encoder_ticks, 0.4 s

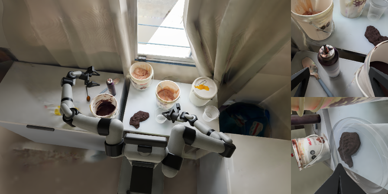R joints -13 83 -44 -128 126 25 -4, 336 -113 140, 34 80 -50, -21 -45 -87, 0. L joints -42 67 -31 -62 42 -14 -91, 482 391 292, 19 -79 -58, -97 -23 0, 85. Camera -164 -1 1346, 46 3 -89, 11 -99 2
1900,2997,1548,592,3482,2328,2000,0,1569,2811,1699,1338,2530,1892,1013,85

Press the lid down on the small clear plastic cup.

1893,2988,1545,592,3486,2316,2017,0,1569,2811,1699,1338,2530,1892,1013,86
